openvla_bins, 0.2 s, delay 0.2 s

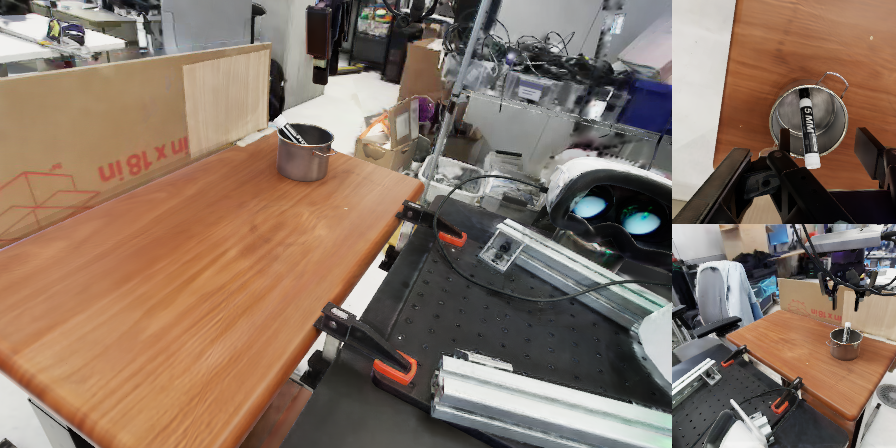R -15 -228 586, -10 80 59, -25 55 -79, 53. Camera 315, 15 -82 -56

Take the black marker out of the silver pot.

120 131 132 127 123 126 155
